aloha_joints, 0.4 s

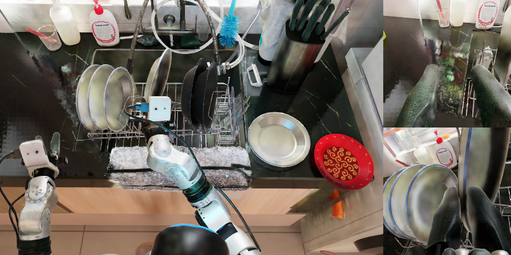R joints -74 20 15 23 45 37 -49, 401 156 226, 91 38 -18, 31 -90 -29, 6. L joints 16 56 41 -17 -65 36 12, 300 412 152, 91 36 -19, 36 -93 -3, 30. Camera -5 -7 864, 48 6 -88, 13 -99 1
[0.272, 0.977, 0.717, -0.297, -1.127, 0.634, 0.211, 0.39, -1.295, 0.352, 0.263, 0.404, 0.783, 0.651, -0.853, 0.08]

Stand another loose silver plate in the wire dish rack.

[0.272, 0.977, 0.717, -0.297, -1.127, 0.634, 0.211, 0.40, -1.206, 0.379, 0.351, 0.424, 0.716, 0.535, -0.781, 0.00]
